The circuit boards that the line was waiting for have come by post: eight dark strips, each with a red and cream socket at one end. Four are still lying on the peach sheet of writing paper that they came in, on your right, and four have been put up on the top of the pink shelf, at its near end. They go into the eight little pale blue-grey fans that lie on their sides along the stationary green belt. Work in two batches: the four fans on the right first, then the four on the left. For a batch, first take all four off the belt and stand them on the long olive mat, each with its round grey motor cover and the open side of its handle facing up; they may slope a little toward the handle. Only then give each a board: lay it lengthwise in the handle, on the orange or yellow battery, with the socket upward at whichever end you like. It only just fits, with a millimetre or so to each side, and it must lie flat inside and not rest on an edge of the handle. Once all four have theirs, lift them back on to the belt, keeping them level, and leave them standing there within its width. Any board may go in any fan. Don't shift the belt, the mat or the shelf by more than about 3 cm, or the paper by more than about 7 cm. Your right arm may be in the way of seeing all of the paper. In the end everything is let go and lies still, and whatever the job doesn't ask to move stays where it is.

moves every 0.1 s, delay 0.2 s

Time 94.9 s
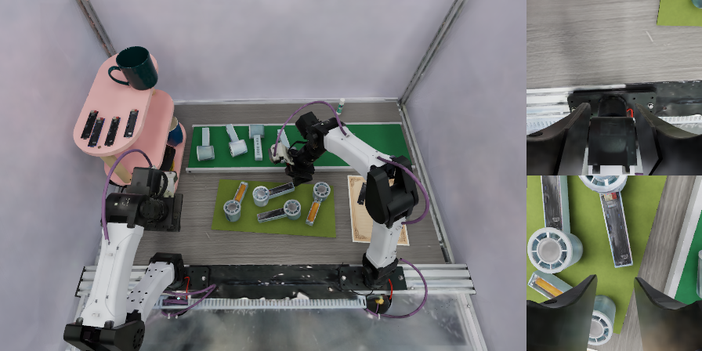C561 R521716368448584489489506599039 L428699322502594535600500495046

R567504502494556481500
R564503503496557482500
R562501502499558484500
R560499502502558485500
R558499501504559487500
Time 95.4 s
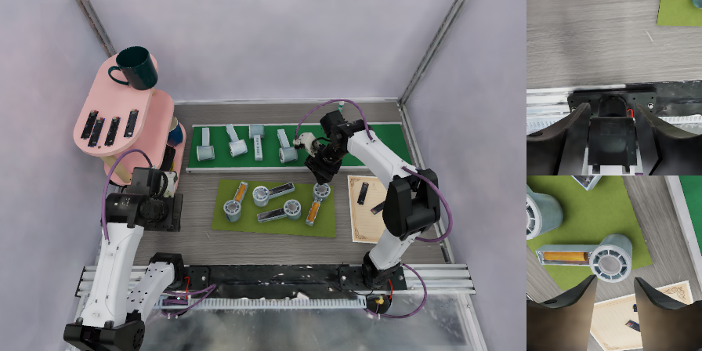C561 R545714367468594509552509585039 L428699322502594535600500495046

R557499501506559487500
R556499500508559489500
R556499500510559489500
R555499499512559490500
R555498499514559490500
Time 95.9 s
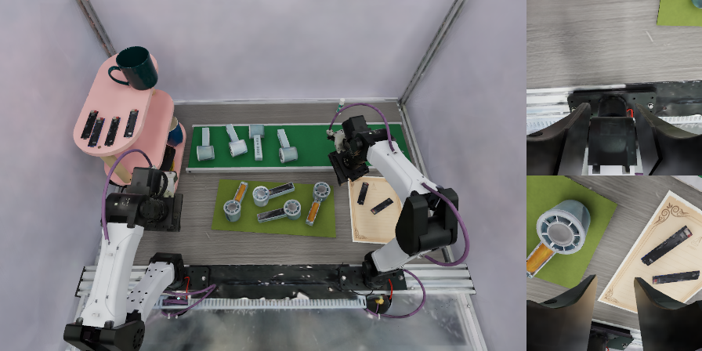C561 R564713363494597525594497534039 L428699322502594535600500495046

R554497498516558490500
R555497497518558490500
R555495495520557490500
R556494495522557490500
R553497497523553490500
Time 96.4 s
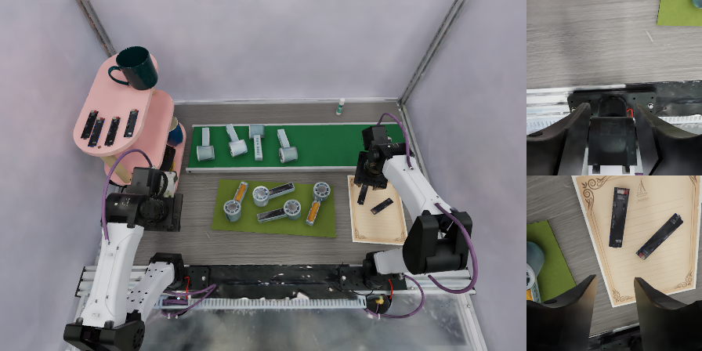C561 R581713359523592533594489466039 L428699322502594535600500495046

R550501499524549491500
R542514503521540492500
R535524506518532492500
R526535508513522493500
R520542508509514494500
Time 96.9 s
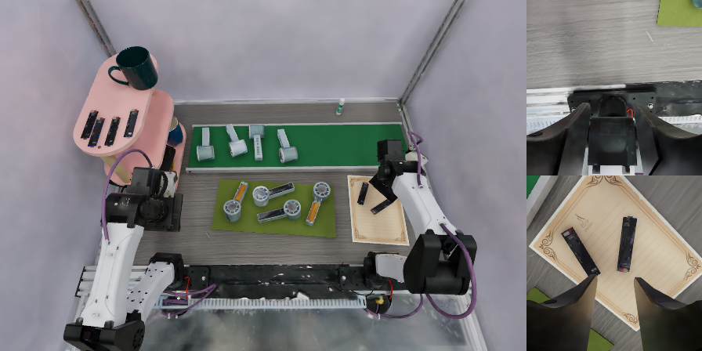C561 R594714355545583533563496422039 L428699322502594535600500495046

R516542507505509494500
R514541506502506494500
R513530506502505494500
R513523506502504494500
R512514505502504494500
